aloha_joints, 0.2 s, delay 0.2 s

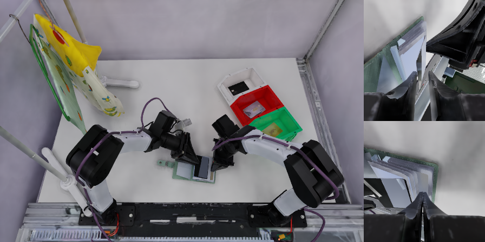R joints 36 90 47 -34 -15 46, 176 -86 25, 1 35 -94, -14 -93 -35, 0. L joints -36 104 47 3 49 -44, 195 -16 52, -13 -84 -52, -8 -52 85, 17. Camera -134 2 972, 48 3 -88, 1 -100 -3
[-0.623, 1.811, 0.817, 0.055, 0.861, -0.766, 0.20, 0.636, 1.575, 0.822, -0.586, -0.270, 0.809, 0.00]

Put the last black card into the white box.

[-0.625, 1.811, 0.820, 0.063, 0.865, -0.768, 0.21, 0.627, 1.575, 0.814, -0.584, -0.244, 0.784, 0.00]
